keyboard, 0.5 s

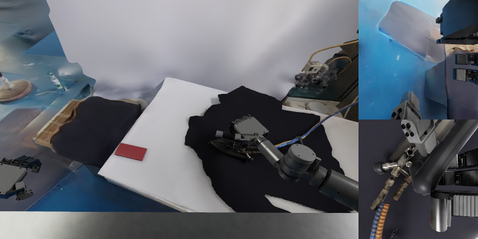R 284 689 452, 1 100 0, -22 0 -98, 21, tips -60 -77 126, -66 -109 132, -37 -113 120, -6 -90 62. L -623 705 255, -12 99 -8, -41 2 91, 86, tips -59 65 140, -76 159 130, -55 188 129, -11 105 32. Base. Camera 775, 0 76 64, 100 0 0

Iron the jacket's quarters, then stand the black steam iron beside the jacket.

R> a9 s28 q3 x21
